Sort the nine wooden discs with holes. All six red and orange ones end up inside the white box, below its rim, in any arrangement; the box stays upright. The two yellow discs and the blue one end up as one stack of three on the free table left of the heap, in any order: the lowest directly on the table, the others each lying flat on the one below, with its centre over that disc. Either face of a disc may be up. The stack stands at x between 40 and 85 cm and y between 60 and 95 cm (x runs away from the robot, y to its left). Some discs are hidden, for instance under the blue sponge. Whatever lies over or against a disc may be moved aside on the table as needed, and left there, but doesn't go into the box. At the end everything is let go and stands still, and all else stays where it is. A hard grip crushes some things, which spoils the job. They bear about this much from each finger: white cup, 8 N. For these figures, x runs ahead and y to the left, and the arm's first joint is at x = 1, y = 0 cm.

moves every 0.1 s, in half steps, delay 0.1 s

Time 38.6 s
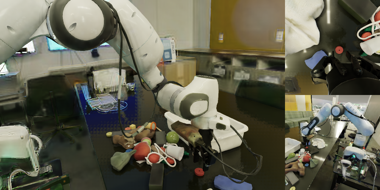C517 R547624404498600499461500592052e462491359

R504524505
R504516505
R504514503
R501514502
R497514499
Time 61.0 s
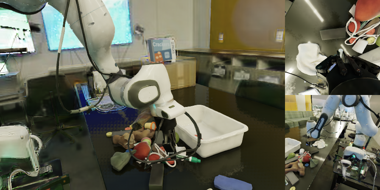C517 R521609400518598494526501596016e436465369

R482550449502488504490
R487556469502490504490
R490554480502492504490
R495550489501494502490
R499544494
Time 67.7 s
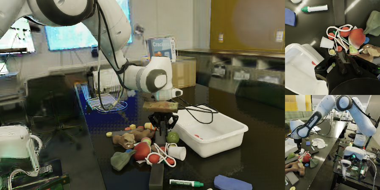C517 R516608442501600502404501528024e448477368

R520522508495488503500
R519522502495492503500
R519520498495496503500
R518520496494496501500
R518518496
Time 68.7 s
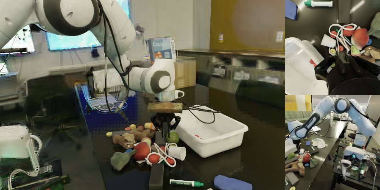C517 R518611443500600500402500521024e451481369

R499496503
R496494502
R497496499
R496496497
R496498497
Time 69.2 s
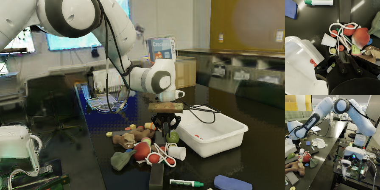C517 R519611444500600500402500521024e451483370

R496498497
R496498497
R496498497
R496498497
R498514505500496500500
R501532515500490500500
R501552515500490500500
R503566514502492499500
R507570514502494499500
R514560515504494498500
R517550516505496497500
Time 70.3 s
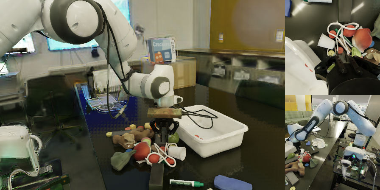C517 R516618443498600498402499519024e452486371

R520542517505496496500
R519536515506496495500
R519528515506496495500
R515526513505496496500
R513524509505496496500
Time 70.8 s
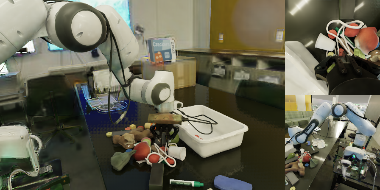C517 R516624444498600498402498519024e453490372

R512526507505496496500
R512528505505496496500
R512524507505496496500
R512520507505496496500
R515514508505496496500
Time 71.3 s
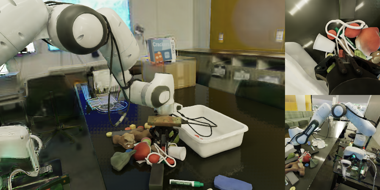C517 R515626443497600498402498519024e454492372

R515512508504496494500
R516512510504496494500
R516512510505496496500
R512510507505496496500
R508508507
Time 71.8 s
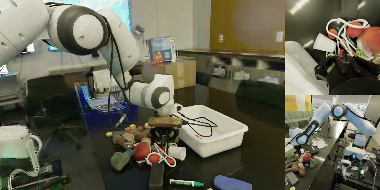C517 R516627444499600499402499518024e454492373

R504504505
R502502504
hold
R501498502500500500476
R500498500500502500476
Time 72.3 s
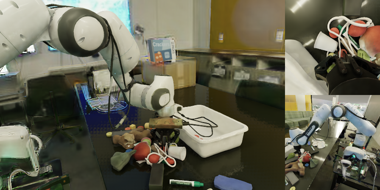C517 R517628444500600500401500516023e454493373

R499500498500502500479
R497500499501502502489
R497500499501502502495
R497500499501502502495
R497500499501502502495
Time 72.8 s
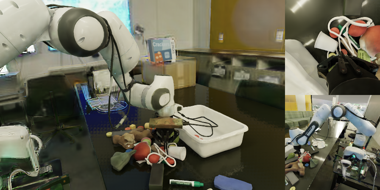C517 R518628444500600500401500516005e454493373

hold
hold
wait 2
R496496487
R494494474
R492482470
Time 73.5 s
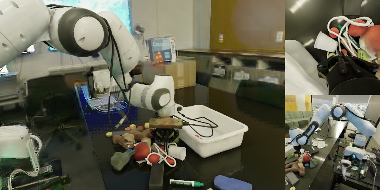C517 R518628444500600500402500517005e454493373

R489470468
R487432473
R486396480
R485356487
R480330485
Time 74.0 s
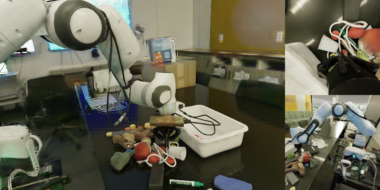C517 R519622442501600501402501519005e453488371

R475360481495496504495
R473398476495496504495
R472446474495496504495
R473480476495496504495
R474494479496496506495
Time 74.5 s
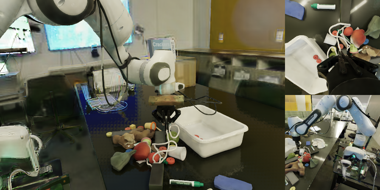C517 R519602443502600502402502518005e449476367

R480494481495496504495
R483488484
R485486487
R488486488
R490486489
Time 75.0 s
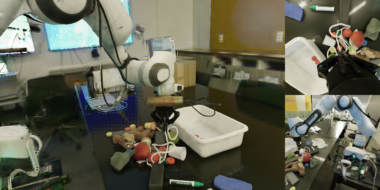C517 R518603441501600500402501517005e448475367

R494490492
R496496495
hold
hold
R503504501
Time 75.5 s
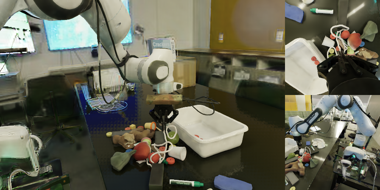C517 R516601440500600500401500517005e448473366

R504502503
R505502502
R505502502
R505502502
R505502502
R505502502
R505502502
R504464498
R503428496
R500384491
R495350485
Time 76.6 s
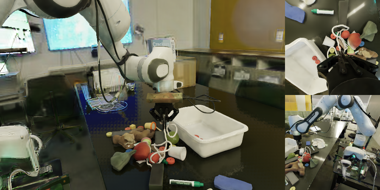C517 R517597440501600500401501517005e447471365

R489332478
R485330474
R483344452
R485358434503500505495
R492402415503500505495
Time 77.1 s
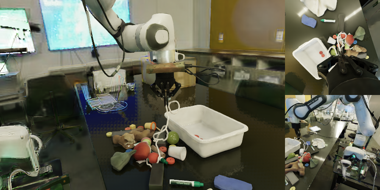C517 R519568436502600499401503517005e439459358

R496438404503500505495
R496466400503500505495
R491486427503500505495
R492502428503500505495
R498510428
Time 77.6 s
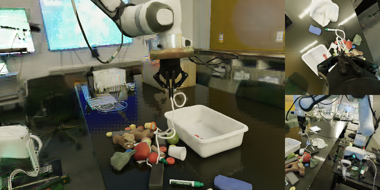C517 R522556420501600498401502517005e434451349

R505518420
R505514437505500502495
R511528446507500501495
R516540450508500498495
R520554450508500498495
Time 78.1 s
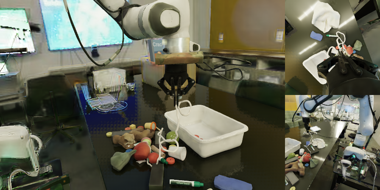C517 R525560407499600497401500516005e434450345

R517546463506502499495
R520558472506502499495
R527570482506500499495
R532586484506500499495
R529574490506500499495
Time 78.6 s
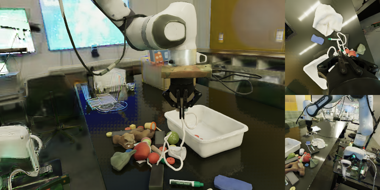C517 R528569398500600497401500517005e437451344

R532580493506500499495
R534582497506500499495
R539590499
R537574502
R541578502
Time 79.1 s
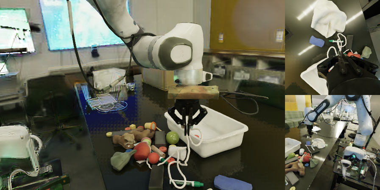C517 R531583395499600498401499517005e444457345

R544582503
R549590501
R544576503
R546582502
R547584501
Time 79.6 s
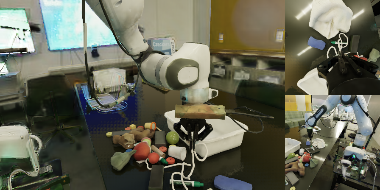C517 R536597393498600499401498517005e451464347

R549586501
R545578500
R542572500
R538560501
R535552503
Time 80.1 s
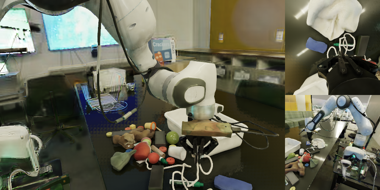C517 R540610392498600499401498517005e457473349

R533544504
R530538503
R528534502
R526532503
R526532503
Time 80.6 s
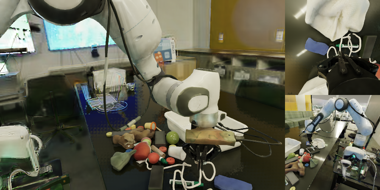C517 R542615391498600499402498517005e460478349

R525530501
R523528502
R521522503
R520518504
R518514505
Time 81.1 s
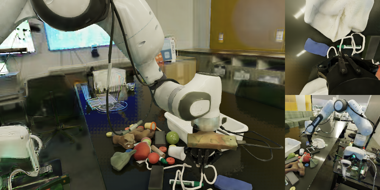C517 R544618391498600499402498517005e462481350

R517512503
R517512503
R515512504
R512510503
R510508502
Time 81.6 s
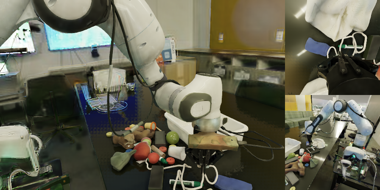C517 R545619391499600500401499517005e462481350

R505504502
hold
hold
hold
hold
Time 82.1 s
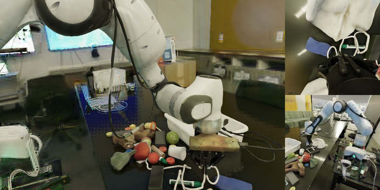C517 R546620391500600500401500517005e463483350

hold
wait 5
R497498499500502500540
R497498499500502500540
R497498499500502500540
R497498499500502500536
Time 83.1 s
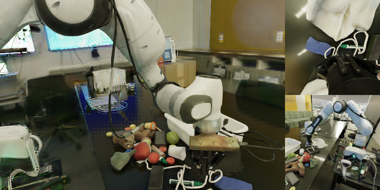C517 R546620391500600500401500516022e463483350

R497498499500502500526
R497498499500502500516
R497498499500500500507
hold
hold
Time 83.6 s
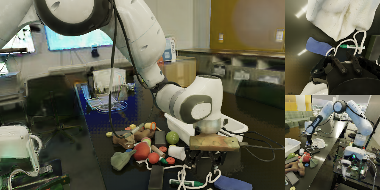C517 R546620391500600500401500516053e462482350

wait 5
R493464508500506500500
R487432515502510499500
R469420533503522496494
R450422549504532498494
R445444547504532500495
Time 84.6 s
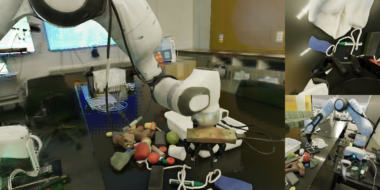C517 R545613394502600501403502522049e460478351

R437468553504538500500
R436488556505542497500
R451498542505534497500
R449506547505536497500
R448510552508542498500
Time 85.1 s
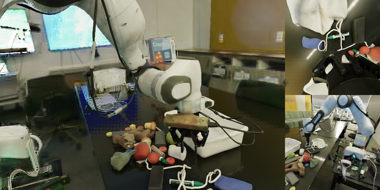C517 R535607405504600503410503543047e452470355

R462508541506534499500
R459508544506534499500
R463508543506534499500
R462508541506532499500
R471506532506524499500
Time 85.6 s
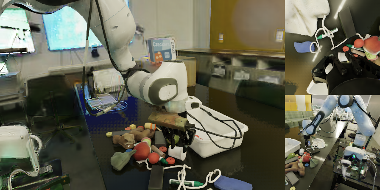C517 R527609413507600505421502561047e449469360

R476506527504522500500
R480504523504520500500
R484502521504518500500
R485502520504516500500
R485502519503514501500
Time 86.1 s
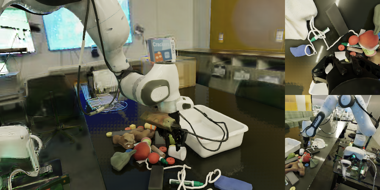C517 R522610418508599507429501570047e446469363

R486504518503512501500
R486504518503512501500
R486504518503512501500
R491504513503510501500
R495502509502506499500
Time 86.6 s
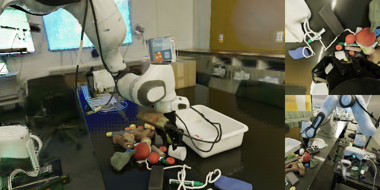C517 R520611421509599507434501575047e445469365

R498502505
hold
hold
hold
hold
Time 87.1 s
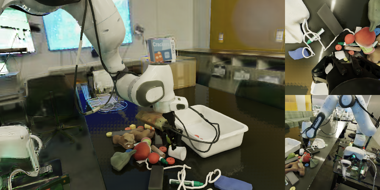C517 R519611422510599507435501576047e444469365

R507526510
R515550517
R517552516
R520568517
R522572518
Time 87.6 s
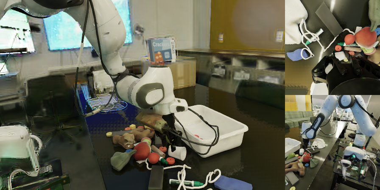C517 R519614422509599507436500576047e445471366

R522572518
R520566519
R520558517
R517550516
R515544517
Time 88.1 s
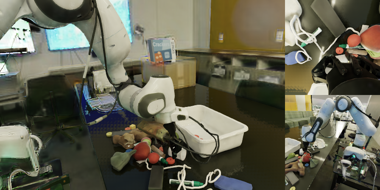C517 R520623422510599507436501577047e448477369

R514536515
R511534513
R508534512
R504536509
R504536509
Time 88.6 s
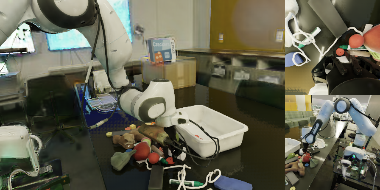C517 R520626422510599507436501577047e449480370

R505530511
R505526511
R508520512
R509518514
R509518514
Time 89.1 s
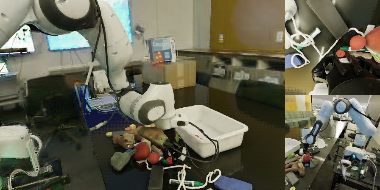C517 R520628422510599507436501577047e450481370

R508518512
R505518511
R504514509
R504508505
R505502502
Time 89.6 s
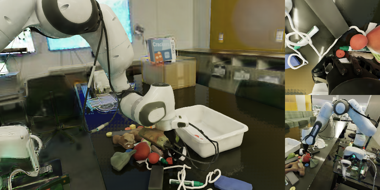C517 R520630424510599507436501576047e450483371

hold
R501496497
R498496496
R496498497
R496498497
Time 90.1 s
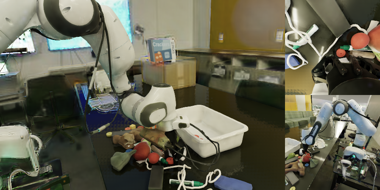C517 R521631424510599508436500577047e451484371

R496498497
R496498497
R496498497
R496498497
R496498497501500502460
R496498497501500502460
R496498497501500502460
R496498497498500501466
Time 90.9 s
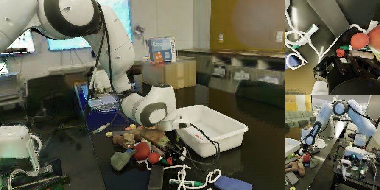C517 R521631424510599508436500577034e451484371

R496498497498500501467
R496498497498500501467
R496498497
R496498497
R496498497
R496498497
R496484495
R496470495
R495432494
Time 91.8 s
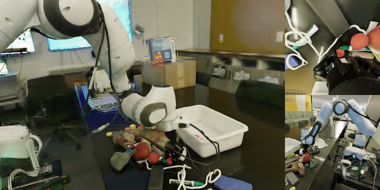C517 R521630424509599508436500576033e451483370

R491400491
R489378487
R486370485
R487404486
R488444488
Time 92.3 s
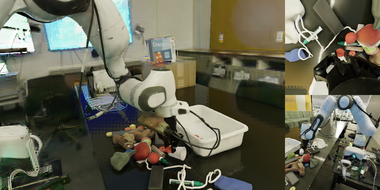C517 R520614423509599508436499577033e446473367

R491478491
R496500493
R500506496
R505502497
R507500501
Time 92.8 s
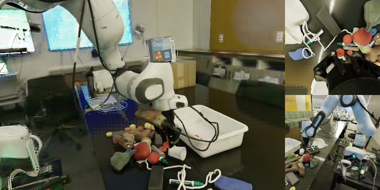C517 R518609422508599508436499576033e443467364

R508500503
R506500504
R506500504
R506500504
R506500504
R506500504
R504502503
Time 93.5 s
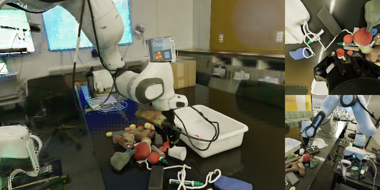C517 R518609422509599508435500576033e443467365

R504502503
hold
hold
hold
R501504502
R501504502
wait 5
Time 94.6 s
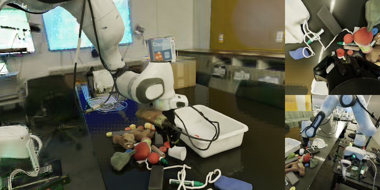C517 R519609422509599507435500576033e443468365

R522474514505508496490
R544448525506514490490
R563438538509520487490
R570438544508524485490
R571444545510524484490
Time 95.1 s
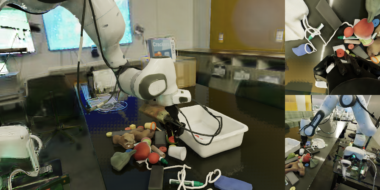C517 R526603426514598510441500581033e443468365

R552462535507518488490
R556474537508518489490
R566482539510520488490
R578484546511524486490
R566490539508518489490
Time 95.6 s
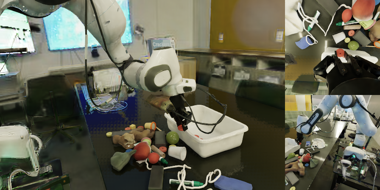C517 R537595433524596513452500588033e442470368

R568506543508518489490
R573518545511518490490
R584526550513518489490
R568524540509514491490
R568540538508512494490
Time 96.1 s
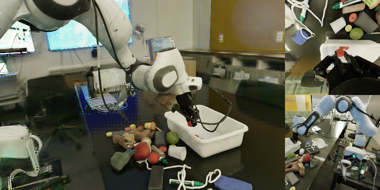C517 R549596440533593515462498593033e445478373

R565554537508510494490
R568564540508510494490
R558556532507508496490
R556564528505506497490
R555570527506504499490
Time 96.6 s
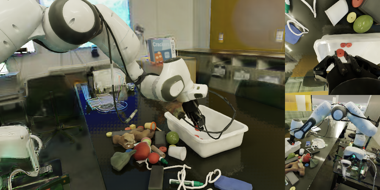C517 R558605446537592515467497594033e450492377

R553570523504504500490
R547566519
R540560518
R535548516
R529538515
